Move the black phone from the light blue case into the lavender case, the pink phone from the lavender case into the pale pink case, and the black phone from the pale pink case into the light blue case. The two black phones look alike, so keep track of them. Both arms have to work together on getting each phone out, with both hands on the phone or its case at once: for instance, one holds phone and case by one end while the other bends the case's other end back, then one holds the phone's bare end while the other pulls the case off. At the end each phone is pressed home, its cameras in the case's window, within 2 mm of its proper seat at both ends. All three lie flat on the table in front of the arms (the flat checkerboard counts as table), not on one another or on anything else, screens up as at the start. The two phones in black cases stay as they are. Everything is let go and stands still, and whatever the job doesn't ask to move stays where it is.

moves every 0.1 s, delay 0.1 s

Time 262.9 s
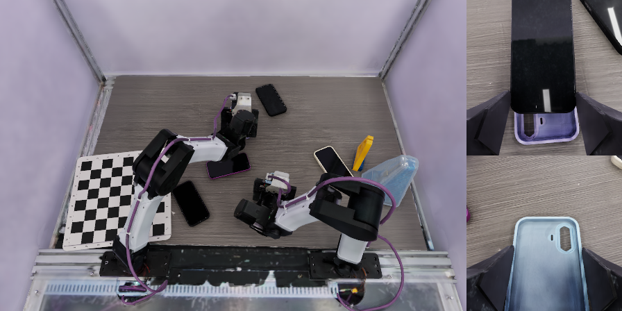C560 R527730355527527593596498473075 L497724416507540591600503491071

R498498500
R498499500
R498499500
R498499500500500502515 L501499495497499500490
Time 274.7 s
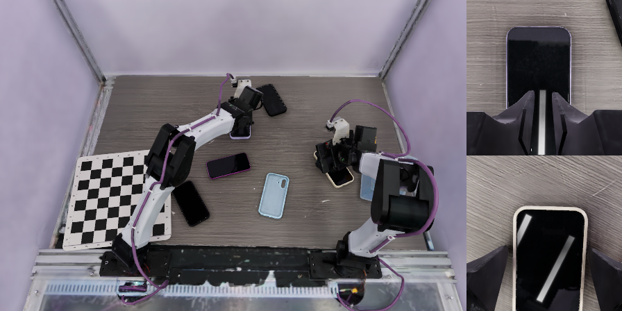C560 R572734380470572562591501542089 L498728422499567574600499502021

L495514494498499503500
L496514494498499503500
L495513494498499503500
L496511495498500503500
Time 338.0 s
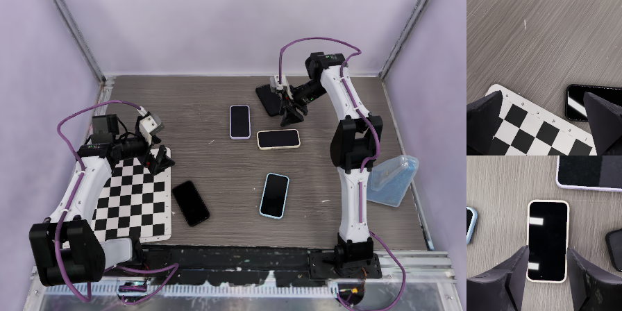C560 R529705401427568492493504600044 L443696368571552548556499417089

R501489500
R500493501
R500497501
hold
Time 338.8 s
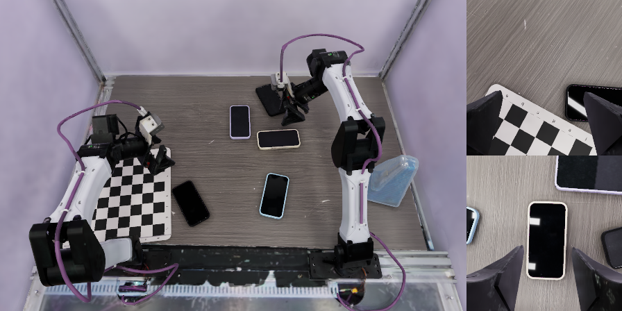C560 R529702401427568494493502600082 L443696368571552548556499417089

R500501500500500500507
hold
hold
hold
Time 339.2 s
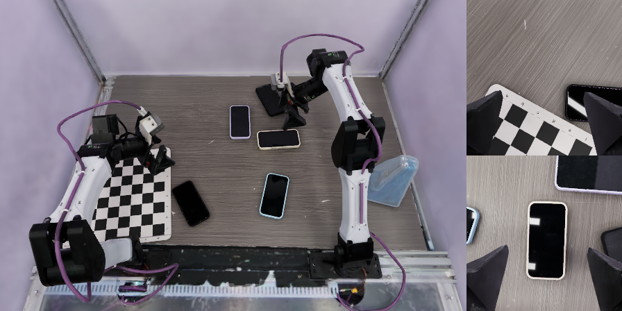C560 R529702401427568494493502600088 L443696368571552548556499417089

hold
hold
R500502499
R500502499
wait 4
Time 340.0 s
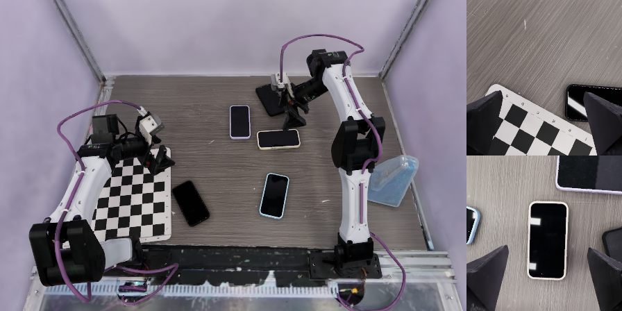C560 R529702401427568493493502600088 L443696368571552548556499417089

hold
hold
hold
hold
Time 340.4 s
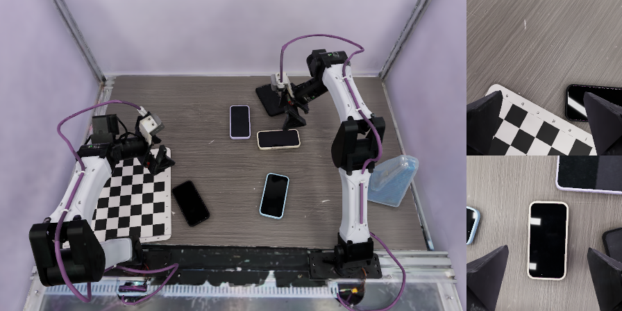C560 R529702401427568493493502600088 L443696368571552548556499417089

hold
hold
hold
hold
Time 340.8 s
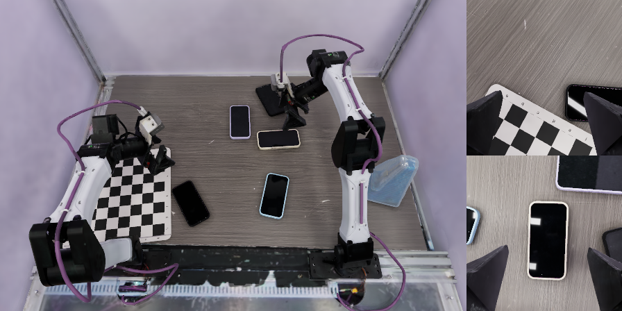C560 R529702401427568493493502600088 L443696368571552548556499417089

hold
hold
hold
hold
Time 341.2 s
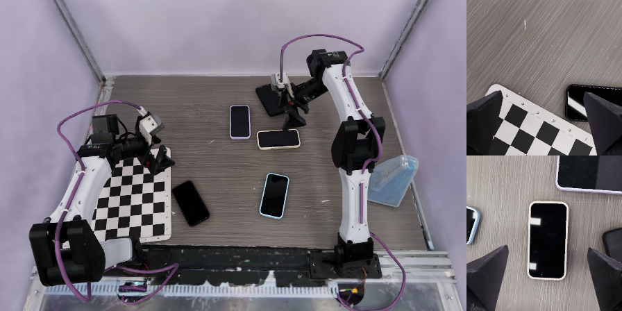C560 R529702401427568493493502600088 L443696368571552548556499417089

done
